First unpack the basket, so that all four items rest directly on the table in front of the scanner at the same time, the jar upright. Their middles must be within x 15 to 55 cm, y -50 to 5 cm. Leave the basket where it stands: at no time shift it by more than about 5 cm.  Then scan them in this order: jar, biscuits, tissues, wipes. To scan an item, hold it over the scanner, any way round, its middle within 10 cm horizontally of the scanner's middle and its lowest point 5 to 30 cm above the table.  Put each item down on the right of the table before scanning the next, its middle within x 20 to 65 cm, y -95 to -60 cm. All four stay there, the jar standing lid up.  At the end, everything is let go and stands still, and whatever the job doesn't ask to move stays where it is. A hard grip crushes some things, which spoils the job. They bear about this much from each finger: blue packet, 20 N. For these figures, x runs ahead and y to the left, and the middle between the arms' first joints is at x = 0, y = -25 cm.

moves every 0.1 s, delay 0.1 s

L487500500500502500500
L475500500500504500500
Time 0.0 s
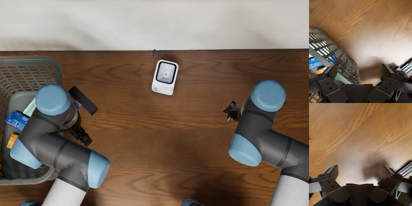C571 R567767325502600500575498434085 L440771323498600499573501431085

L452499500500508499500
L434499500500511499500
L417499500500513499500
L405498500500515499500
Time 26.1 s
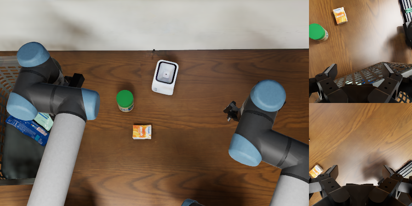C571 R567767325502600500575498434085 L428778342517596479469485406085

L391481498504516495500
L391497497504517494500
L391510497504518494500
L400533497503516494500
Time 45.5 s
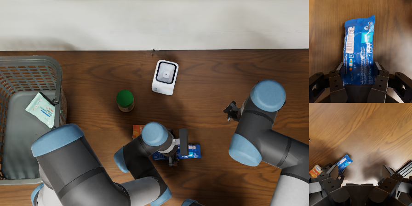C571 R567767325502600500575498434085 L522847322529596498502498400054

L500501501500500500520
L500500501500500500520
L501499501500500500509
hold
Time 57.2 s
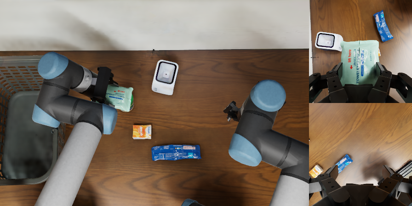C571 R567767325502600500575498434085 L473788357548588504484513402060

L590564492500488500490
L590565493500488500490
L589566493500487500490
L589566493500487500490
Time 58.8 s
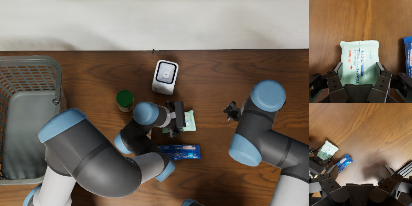C571 R567767325502600500575498434085 L527845352545588515509512401060

L501506500501500500525
L501502501501500500525
L501500501501500500525
L500499501500500500525
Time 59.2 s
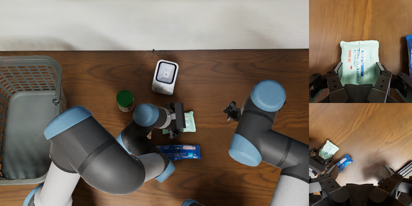C571 R567767325502600500575498434085 L527847352545588516509513401069

L500499500500500500516
hold
hold
hold
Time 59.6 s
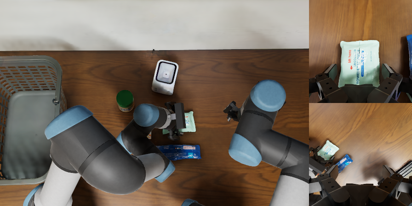C571 R567767325502600500575498434085 L527846352545588516509513401085

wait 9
L500486500
L500472500
L500448500
L499428500
L500410500
L500397501
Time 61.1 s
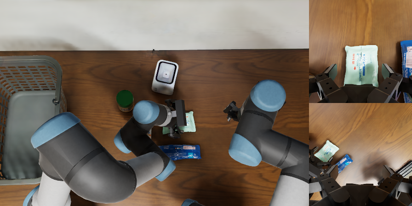C571 R567767325502600500575498434085 L527834352545588516509513401085

L497390500
L493386498
L481387494
L469390490
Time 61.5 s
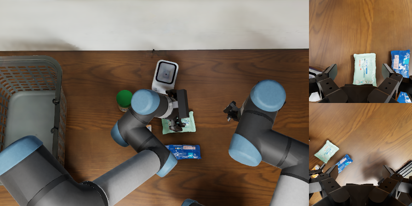C571 R567767325502600500575498434085 L526808352545588516509513401085

R487503500500503500500 L450401483498501506500
R474506500500506500500 L434412478496501511500
R451511500500511501500 L418431472495501515500
R432515501500516501500 L406445468494501517500
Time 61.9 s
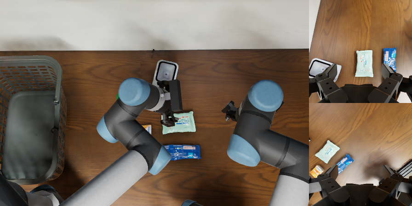C571 R564767325502600500573499432085 L514785349541590514508511401085

R416521504500520501500 L398459466494501517500
R405525508500523501500 L394467464494502517500
R401531516500523501500 L392473464494502517500
R399536522500523501500 L391475463494502517500
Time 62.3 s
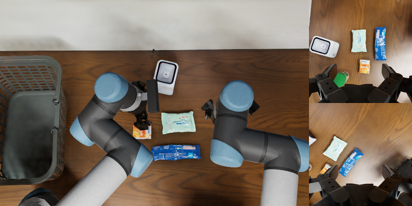C571 R544772327501600500560499420085 L490775341527596509506508400085

R403541532500521501500 L390477463495502517500
R406545540500520501500 L390477463495501518500
R411547548500519500500 L393478464495501517500
R414549554500518500500 L397479465495501516500
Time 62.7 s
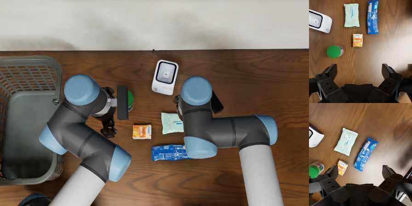C571 R522782335500600499545499411085 L464770332513599504504504400085

R416550558500517500500 L412482470495501514500
R418551560500517500500 L426484475496501512500
R418551561501517500500 L449489482497501508500
R419552562501517500500 L468493489498501505500
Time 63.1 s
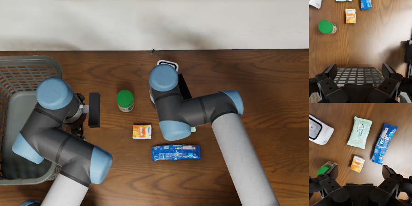C571 R502794349500600499532499405085 L443766325502600501503501400085

R420554562501517500500 L483495494
R421555561500516500500 L492497498
R430562554500514500500 L496498500
R440567546500513500500 L498499500
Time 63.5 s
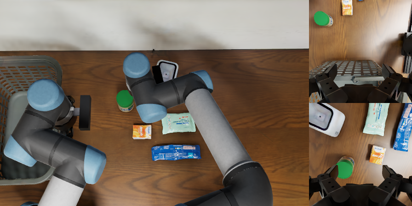C571 R484806364500600500519500402085 L439765324500600500502500400085

R456565533500509500500
R470561522500506500500
R482544513500503500500
R490529507
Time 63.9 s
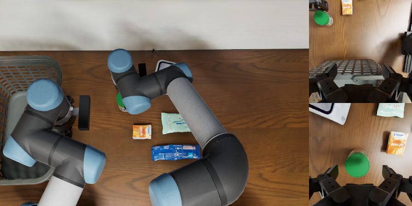C571 R474821371500600500511499401085 L439765324500600500502500400085

R495516504
R497508502
R498504501
R498502501
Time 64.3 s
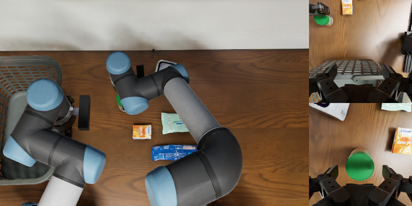C571 R473825372500600499511499401085 L439765324500600500502500400085

hold
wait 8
R500501499500505500500
R498503499501509500500
R498513499501509500500
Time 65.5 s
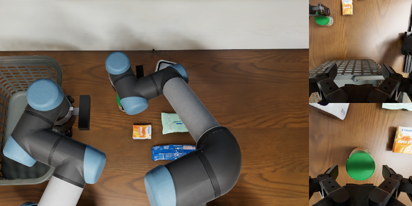C571 R472826372500600499509499400085 L439764324500600500502500400085

R497523498501508500500
R498532498500505500500
R499538498
R500536498
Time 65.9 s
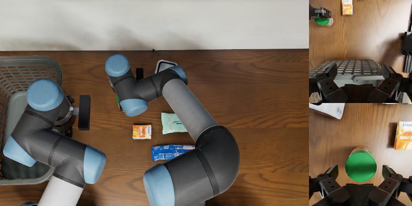C571 R471830372500600501503501400085 L439765324500600500502500400085

R500533498
R501524498
R501517498
R501511498500500500465
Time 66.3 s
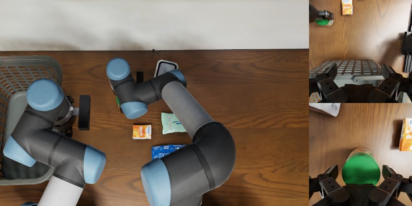C571 R471836372500600500503500400085 L439765324500600500502500400085

R501507498500500500465
R501506498500500500465
R501504498
R500503498499500500474
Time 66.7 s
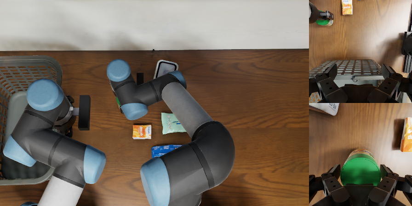C571 R471838372500600501503501400064 L439765324500600500502500400085

R500502499499500500486
R501499497499500500486
R501499497499500500486
R501499497
R501499497
R501499498
R501499498
R501499498
R501499498
R501499498
R501499498
R501499498
R501499498
R501499498
R501499498
R501499498
R501499498
R501499498
R501499498
R501499498
R501487498
R501475498
R501453499
R500434501
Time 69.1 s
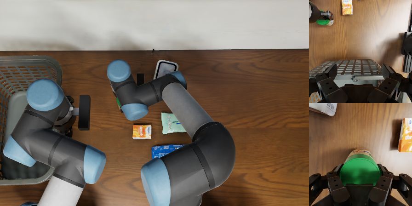C571 R472836371500600499503499400063 L439765324500600500502500400085

R510420509
R520412517
R539423530
R556437542
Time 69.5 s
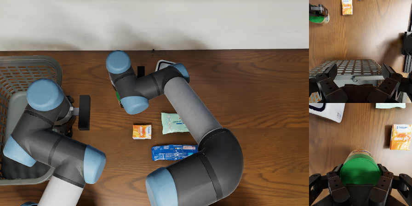C571 R475819373500600499503499400063 L439765324500600500502500400085

R569453551
R578464556
R578472556
R577476555
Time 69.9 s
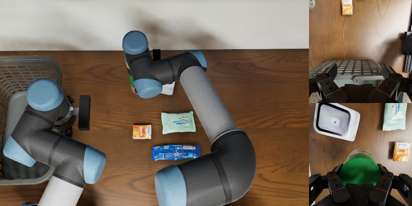C571 R491809384500600499503499400063 L439765324500600500502500400085

R566480547
R556483540
R539488528
R524491518
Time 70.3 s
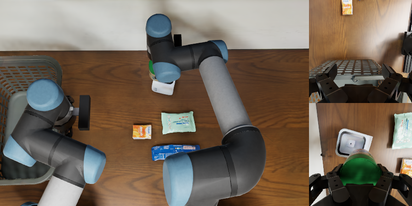C571 R506806395500600499503499400063 L439765324500600500502500400085

R513493511
R507494506
R504495504
R502495503
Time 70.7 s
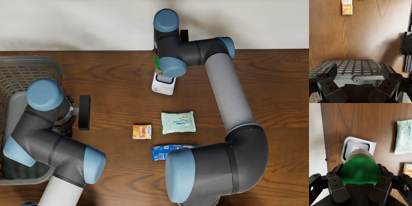C571 R509805397500600499503499400063 L439765324500600500502500400085

R501495502
R500496502
R500497501
hold
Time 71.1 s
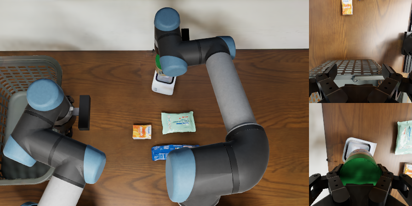C571 R510804398500600500503500400063 L439765324500600500502500400085

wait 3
R513501499
R526502499
R550504499
R570505499
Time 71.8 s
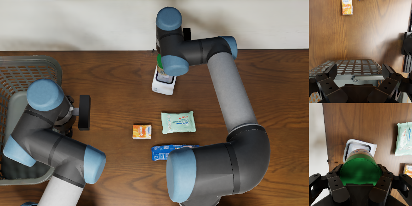C571 R513804398500600500503500400063 L439765324500600500502500400085

R587507499
R599508498
R606508498
R610509498
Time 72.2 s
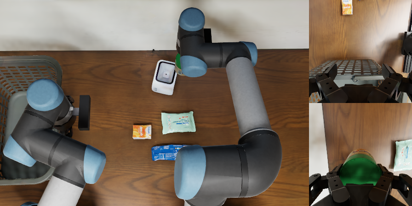C571 R534805398500600500503500400063 L439765324500600500502500400085

R612509497
R612509497
R613509497
R613509497
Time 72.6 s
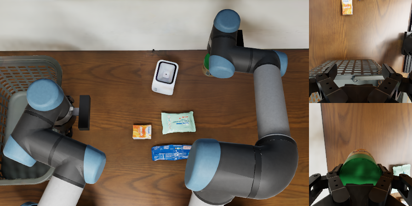C571 R561807398500600500503500400063 L439765324500600500502500400085

R613509497
R613510497
R612511497
R613511498
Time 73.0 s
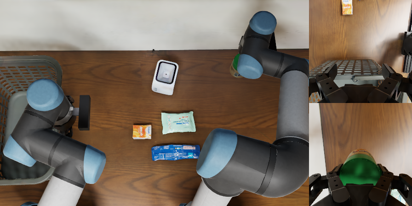C571 R588808397500600500503500400063 L439765324500600500502500400085

R611517498
R610522499
R597535499
R585546499
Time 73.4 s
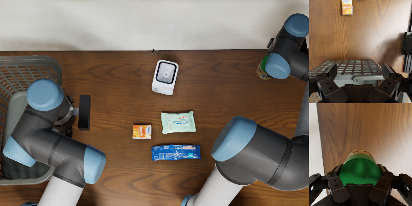C571 R614812397500600500503500400063 L439765324500600500502500400085

R565557499
R548564499
R531560499
R519555499
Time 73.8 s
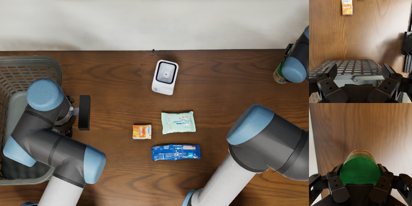C571 R630824397500600500503500400063 L439765324500600500502500400085

R510545499
R504538498
R501527498
R500519498
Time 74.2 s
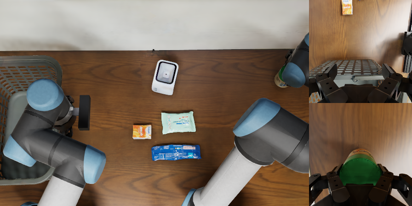C571 R632834397500600501503501400063 L439765324500600500502500400085

R499513498500500500521
R499509498500500500521
R499507498500500500521
R499506498500500500521
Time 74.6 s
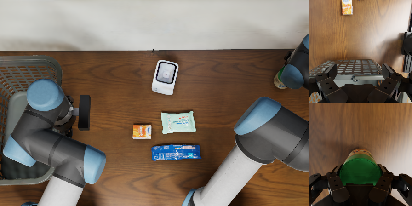C571 R632835397500600501503501400066 L439765324500600500502500400085

R499505498499500501519
R499504498499500501505
R499502498
hold
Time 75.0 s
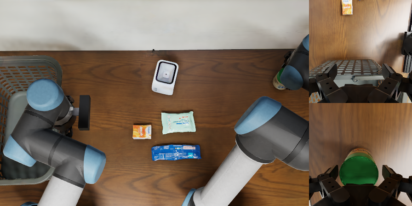C571 R632837397500600500503500400084 L439765324500600500502500400085

hold
hold
hold
hold
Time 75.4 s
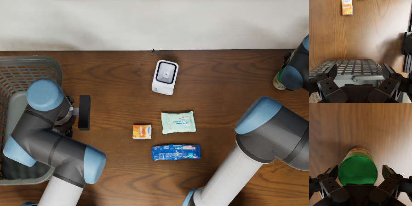C571 R632837396499600500503500400085 L439765324500600500502500400085

R501499501
R501498501
R501498502
R501498502
R501499501
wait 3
R499486499
R497472499
R486452491500500500489
R475436483500500500489
R454439469500500499489
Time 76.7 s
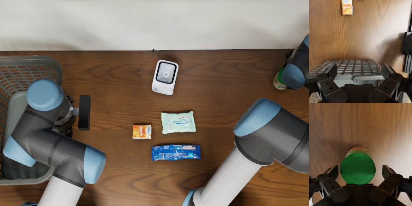C571 R631830396499600500503500400085 L439765324500600500502500400085

R435448456
R420468445
R410485438
R405498434
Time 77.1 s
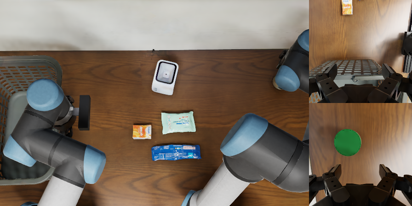C571 R615818386500600500502500400073 L439765324500600500502500400085

R403505433
R403509432
R402511431
R402512431
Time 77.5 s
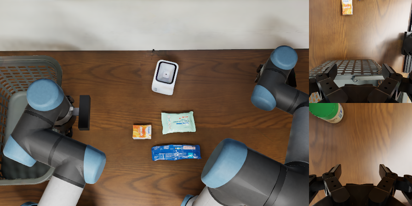C571 R592818370500600500502500400073 L439765324500600500502500400085

R402513431
R403513431
R403513431
R403513430
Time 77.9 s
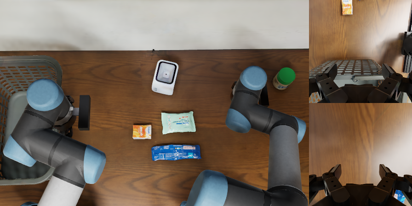C571 R569821355500600500502500400073 L439765324500600500502500400085

R403513430
R404514430
R404515430
R409521434
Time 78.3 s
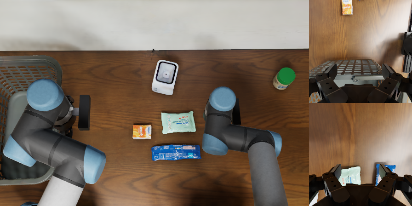C571 R545824339500600500502500400073 L439765324500600500502500400085

R414527437
R432533449
R449538460
R468531473
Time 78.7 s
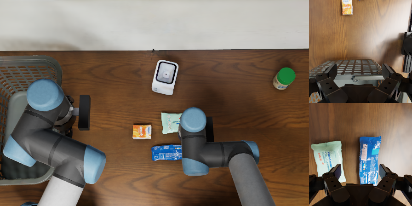C571 R526830326500600501502501400073 L439765324500600500502500400085

R482523483
R491514489
R496508493
R499505496
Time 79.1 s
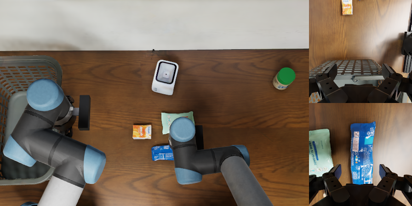C571 R521835323500600501503501400073 L439765324500600500502500400085

R500502498
hold
R502498501
R502497501
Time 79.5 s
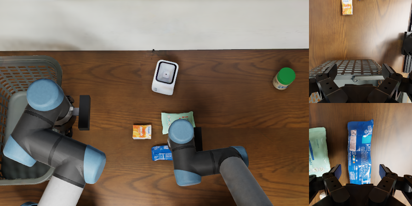C571 R521836322500600500503500400073 L439765324500600500502500400085

R501497501
R501497502
R500498502
R500498502
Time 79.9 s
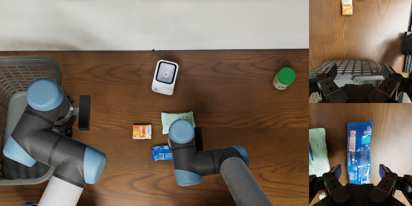C571 R522836322500600500503500400073 L439765324500600500502500400085

R500499502
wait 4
R497511500
R494521500
R494532500
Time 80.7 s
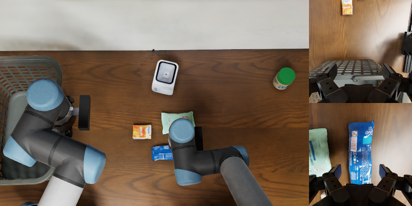C571 R521836323500600501503501400073 L439765324500600500502500400085

R495540498
R497539497
R499535496
R500526496
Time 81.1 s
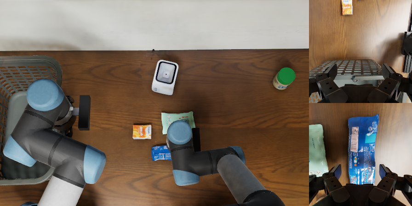C571 R520845323500600501502501400073 L439765324500600500502500400085

R500517496
R500510496499499500480
R500506496499499500480
R500504496499499500480
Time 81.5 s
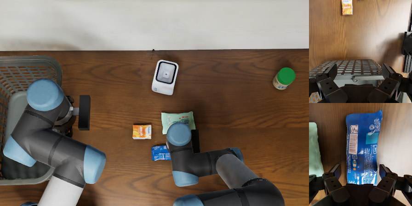C571 R520848323500600501503501400073 L439765324500600500502500400085

R500503496
R500502496499500500488
R500502497
R500501497
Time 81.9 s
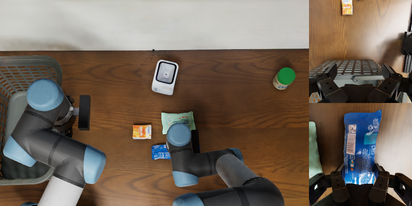C571 R520849323500600501503501400054 L439765324500600500502500400085

R500501498
R500501498
R500501498
R500501498
R500501498
R500501498
R500501498
R500501498
R500501498
R500501498
R500501498
R500501498
R500501498
R500501498
R500501498
R500501498
R500501498
R500501498
R500486498
R500472499
R498448507
R497428517
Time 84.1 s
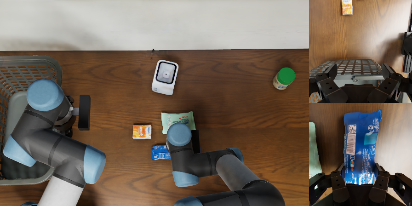C571 R520846322500600500503500400053 L439765324500600500502500400085

R494420540
R491419559
R488433580
R485447596
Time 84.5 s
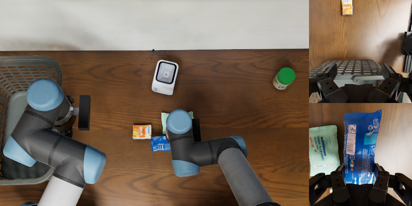C571 R519828332500600499503499400053 L439765324500600500502500400085

R484462607
R483474614
R483481617
R483485618
